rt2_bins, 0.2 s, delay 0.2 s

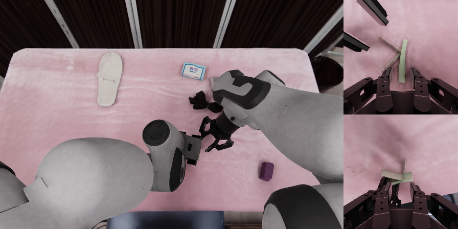R 424 -136 70, -40 49 -77, -70 -71 -10, 33. L 396 -61 24, 6 -26 -96, -98 17 -11, 33. Camera 217 -14 849, 38 0 -93, 4 -100 1

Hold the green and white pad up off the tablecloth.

0 128 127 128 128 128 128 156 128 128 128 128 128 128 155
